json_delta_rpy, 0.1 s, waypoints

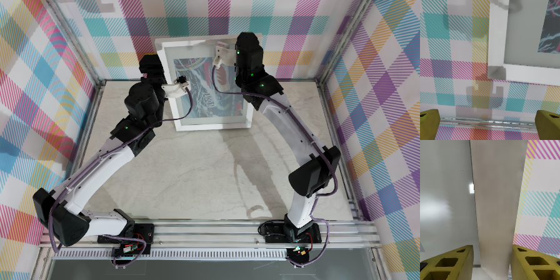R 509 -123 438, 99 -10 -12, 13 4 99, 27. L 398 147 438, 100 0 4, 4 -5 -100, 78. Camera -144 -10 951, 50 1 -87, 0 -100 -1

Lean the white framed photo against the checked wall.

{"right": {"position": {"x": -15.0, "y": 10.0, "z": 20.0}, "rotation": {"roll": 4.3, "pitch": -6.8, "yaw": -2.5}, "grip": 0.00}, "left": {"position": {"x": 10.0, "y": -22.0, "z": -6.0}, "rotation": {"roll": 3.0, "pitch": 1.0, "yaw": -0.5}, "grip": 0.83}}
